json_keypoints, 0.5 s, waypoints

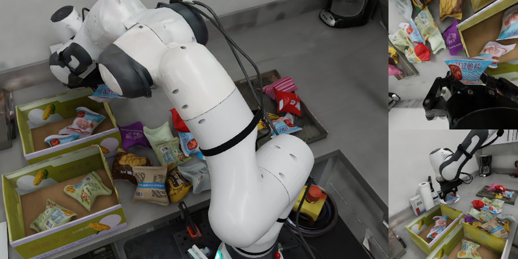R 685 158 191, 5 -23 -97, 41 89 -19, 76. Camera -301 267 1103, 59 -25 -76, -40 -92 -1
{"arm": {"points": [679.4, 185.5, 307.8, 665.3, 115.4, 200.2, 705.0, 200.6, 182.1]}}

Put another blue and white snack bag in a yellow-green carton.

{"arm": {"points": [665.5, 330.5, 340.8, 655.9, 264.8, 229.9, 697.8, 350.1, 217.3]}}
